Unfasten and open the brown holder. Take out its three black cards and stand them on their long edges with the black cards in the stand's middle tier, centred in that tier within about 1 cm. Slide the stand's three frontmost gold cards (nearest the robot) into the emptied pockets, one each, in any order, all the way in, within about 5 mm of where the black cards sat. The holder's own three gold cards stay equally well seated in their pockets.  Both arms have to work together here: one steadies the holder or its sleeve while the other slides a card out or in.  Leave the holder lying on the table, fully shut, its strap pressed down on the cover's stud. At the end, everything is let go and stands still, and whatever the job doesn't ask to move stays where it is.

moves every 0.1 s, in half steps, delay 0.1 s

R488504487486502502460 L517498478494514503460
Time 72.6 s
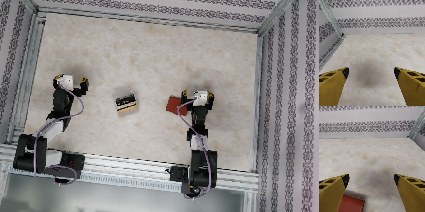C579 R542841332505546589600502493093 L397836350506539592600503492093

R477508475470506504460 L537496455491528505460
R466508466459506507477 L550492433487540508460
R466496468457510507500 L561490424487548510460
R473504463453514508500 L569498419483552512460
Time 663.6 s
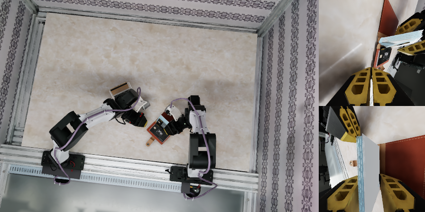C579 R509854290436574479555562556030 L481859296564568464560427467000

hold
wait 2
L504502498
L510502497500498504500
L516502496501498506500
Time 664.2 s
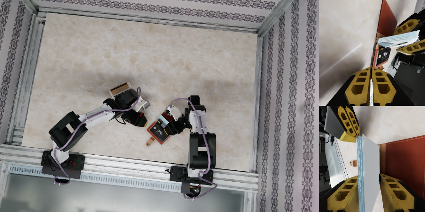C579 R509854290436574479555562556030 L481858296564568465559427466000

L517504494501498508500
L517510490501498512500
L511516489500496516500
L507522489500496518500
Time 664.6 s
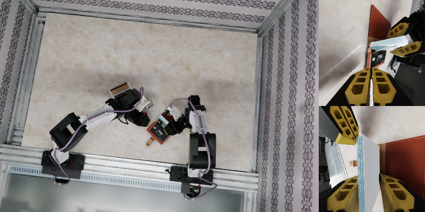C579 R509854290436574479555562556030 L486855296565568466558427464000

L505526491498496518500
L501534492498494516500
L497544492496494517500
L495554491496494517500
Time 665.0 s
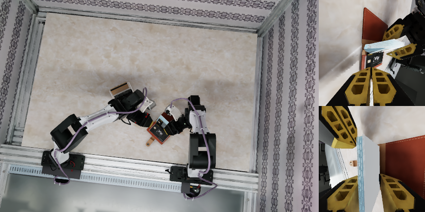C579 R509854290436574479555562556030 L488853296564570467559428462000

L495558493496496515500
L495562493496496515500
L497568494495496513500
L497562494495496513500
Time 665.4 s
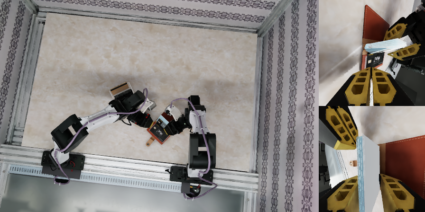C579 R509854290436574479555562556030 L488855295563570467560429463000

L495558495495496513500
L495552495495496511500
L495550495497496510500
L495550495497496510500
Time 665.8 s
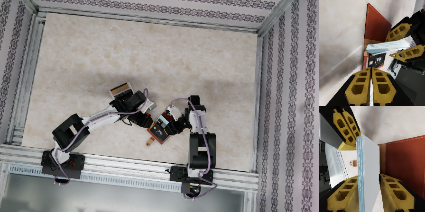C579 R509854290436574479555562556030 L489856295563570467560429463000

L493552493495496513500
L491546493495498513500
L491532495497498508500
L500500500500500500500
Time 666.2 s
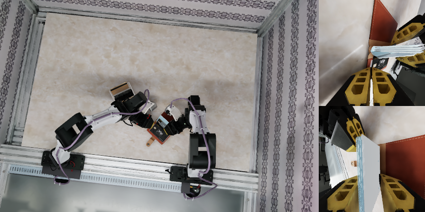C579 R509854290436574479554562556030 L489859295561572467562430464000

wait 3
R498496504 L498504500
R497494508498500502500 L498506500500500502500
R495490513 L496510500
R496488519 L494512501498500504500
R494486521 L494516501
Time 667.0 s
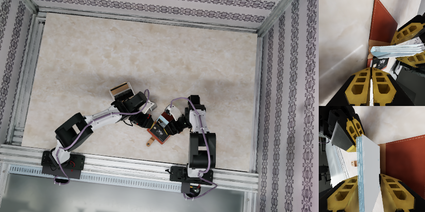C579 R509854290436574478554563555030 L489859295562571467562430464000

R493484525 L492518499499500506500
R493486523 L492520499499498508500
R494488519 L490518499499498508500
R494490515 L490518499499500508500
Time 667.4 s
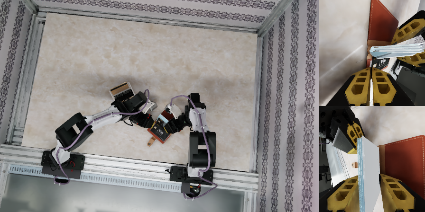C579 R509853292436574478555563555030 L489859295562571467562430464000

R493492513 L490518497499500508500
R493492513 L490518497499500508500
R493492513 L490518497499500508500
R493492511 L490516497497500508500
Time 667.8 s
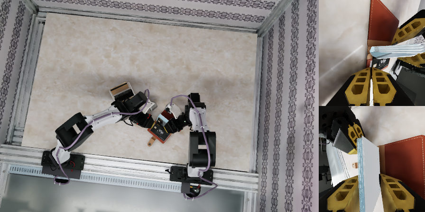C579 R509853292437574478555563555030 L489860295562571467562430464000

R493492511 L490514497497500506500
R495494509 L492514497499500506500
R495496507 L492512497
R495496505 L492512497
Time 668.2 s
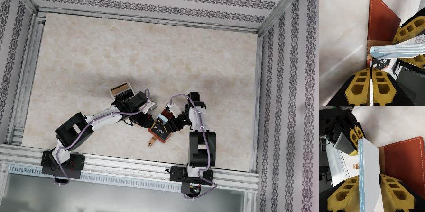C579 R509853293437574478555563555030 L490860295562571467562430464000

R496498502 L490512497
R496498502 L492512497
R496498502 L492512497
L490512497
L492512497
R496500500500500504495 L492512497
R496500500498500504495 L490512497
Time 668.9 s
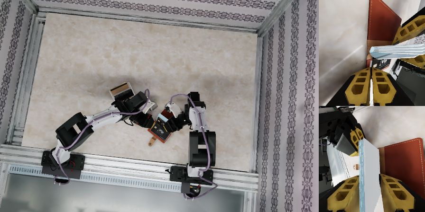C579 R508852293436574478555563554030 L490860295562571467562430464000

R496500498499500506494 L492512497
R494500497497500506495 L490512497
R493500495495500507500 L492512497
R491500493493500507500 L490514497
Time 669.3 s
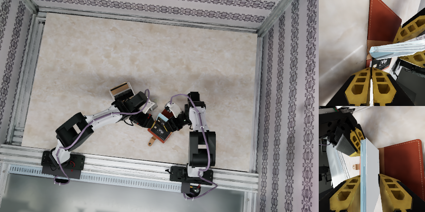C579 R508852294436574479555563555026 L490860295562571467562430464000

R493500493493500507500 L490514497
R493498493493500507500 L490514497499500506500
R493498493495500507500 L490514497499500506500
R493500493495500507500 L490514497499500506500
R493500493495500507500 L490512497499500506500
R493500493495500507500 L490514497499500506500
R493500493495500507500 L490514497499500506500
R493500493495502507500 L490514497499500506500
R491498491495502507508 L490512497499500506500
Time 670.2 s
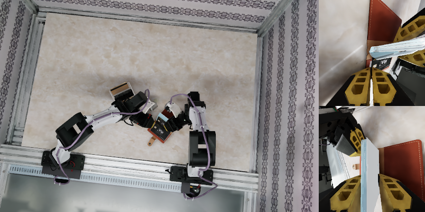C579 R508852294436574478555563555026 L490860295562571467562430464000

R491496491497500504508 L490514497499500506500
R491498489 L490512497
R498504486 L492512497
R498504486 L490512497
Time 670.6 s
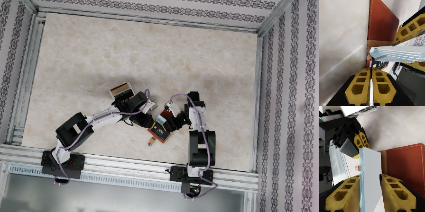C579 R507851294433572479553565555033 L490860295562571467562430464000

R498504484 L492512497
R498504482 L492512497
R496504482 L492512497
R496504482 L492512497
R498504482 L492512497
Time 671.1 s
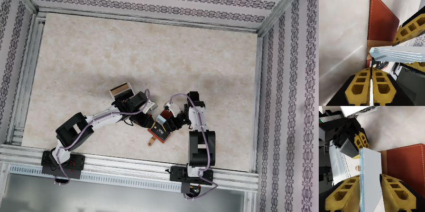C579 R507851294433572479553565555033 L490860295562571467562430464000

R498504482 L492512497
R498504482 L492512497
R498504482 L492512497
R498504482 L492512497
R500504482 L492512497
R500504482 L492512497
R500502486 L492512497
R501502490 L492512497
R503500494 L492512497
R504500498 L492512497
R504498500 L492512497
R506498503 L492512497
R506498503 L492512497
R506500499 L492512497
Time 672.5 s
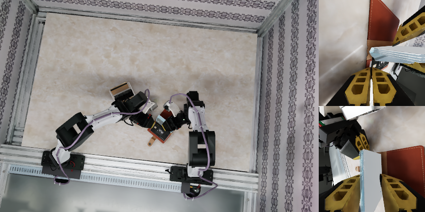C579 R506851295433571480552565555034 L490860295562571467562430464000

R509504495493500495500 L492512497
R513510488493498493500 L492512497
R517512488493498491500 L492512497
R517514488493498489500 L492510497
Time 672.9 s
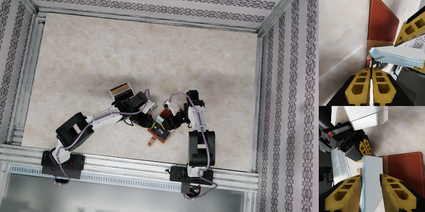C579 R505850296431570481551566556034 L490860295562571467562430464000

R517514488493498489500 L492510497
R517512490493498491500 L492510497
R515512490495498491500 L492510497
R513512490497498490500 L492510497
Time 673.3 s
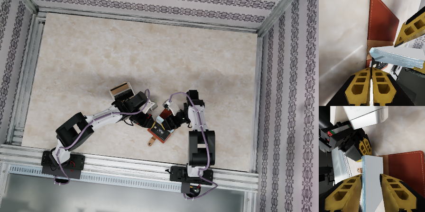C579 R505850296431570479551567555034 L490860295562571467562430464000

R511512491497498492500 L492512497
R511510491497498492500 L492510497
R509508491497498494500 L490512497
R507508493 L490512497
